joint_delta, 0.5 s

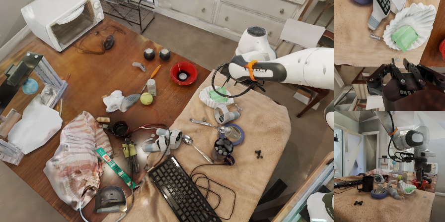R joints 4 35 -17 -101 13 136 52, 658 -139 83, 2 -1 -100, 95 32 2, 37. Camera 359 546 1046, 35 -30 -89, -65 -76 0

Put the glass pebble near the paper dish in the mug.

R469541508577508449476499
